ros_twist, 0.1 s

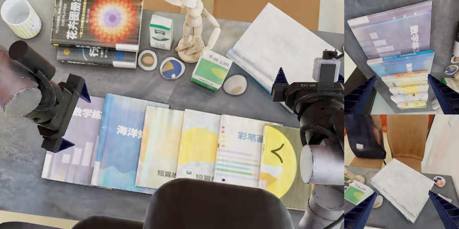R 441 -225 228, 81 10 -57, 14 -99 2, 103. L 273 260 160, -4 -20 -98, 98 -18 0, 103. Camera 128 26 1122, 19 3 -98, 13 -99 0

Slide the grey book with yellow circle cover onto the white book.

finished: true
